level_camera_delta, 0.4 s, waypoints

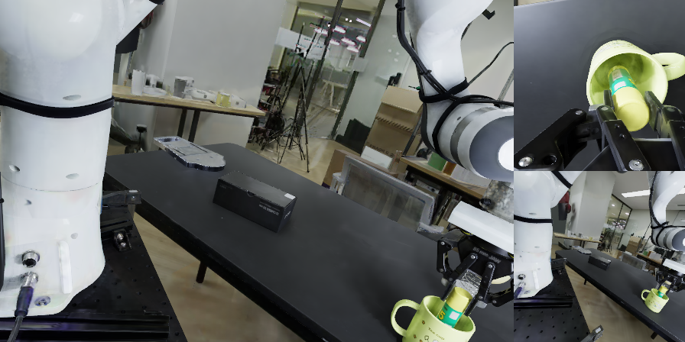R 442 306 468, 0 100 0, -71 0 70, 32. Camera 430, 9 34 94, 96 -27 0

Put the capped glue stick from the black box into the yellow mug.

R497515500500499500468
